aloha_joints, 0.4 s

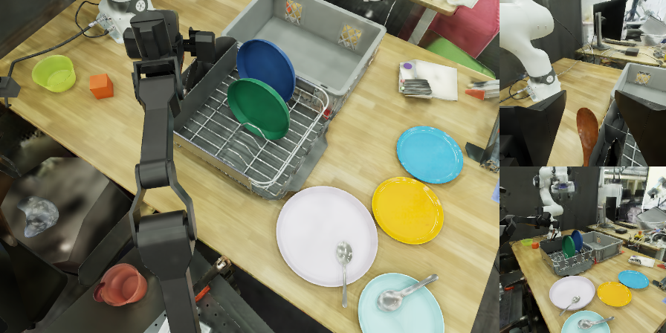R joints 42 142 127 -2 8 6, 545 455 269, 80 53 -29, 53 -84 -6, 60. Camera 152 -9 799, 34 24 -91, 55 -84 -1
[0.729, 2.486, 2.219, -0.036, 0.138, 0.107, 0.70]

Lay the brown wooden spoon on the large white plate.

[0.692, 2.447, 2.121, -0.083, -0.030, 0.060, 0.67]
